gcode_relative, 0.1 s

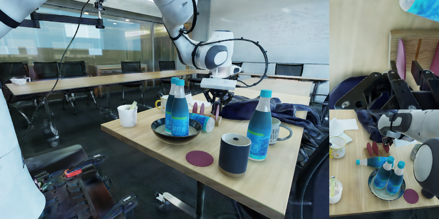R 785 76 84, 23 12 -97, -42 91 1, 30. Camera 91 -380 325, 60 74 -30, 78 -62 0

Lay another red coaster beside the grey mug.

G91 G1 X0.1 Y0.5 Z-0.4 A0.0 B0.0 C0.0 S29.0
